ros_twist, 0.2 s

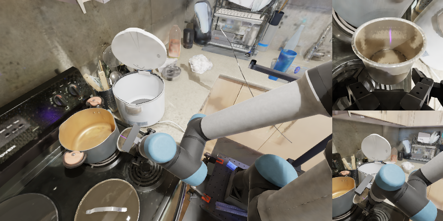R 473 108 291, 51 -25 -82, 7 -94 33, 82. Camera 222 343 885, 32 -58 -75, -88 -48 0

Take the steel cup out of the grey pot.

twist: {linear: {x: -0.024, y: 0.009, z: 0.024}, angular: {x: -0.27, y: 0.49, z: 0.45}}
gripper: {position: 0.042}
